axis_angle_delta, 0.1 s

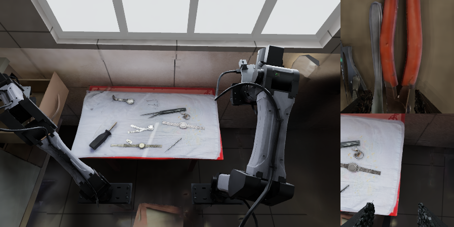R 272 -270 314, 44 2 -90, 3 -100 0, 43. L 364 661 61, 14 37 -92, 29 -90 -32, 42. Camera -117 -25 856, 51 -1 -86, 0 -100 1

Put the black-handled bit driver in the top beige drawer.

right position: 0.0 0.0 0.0; rotation: 0.21 0.98 0.02 0.1; gripper: 4.4
left position: -0.6 -1.1 4.2; rotation: 0.75 0.34 -0.57 0.9; gripper: 4.2
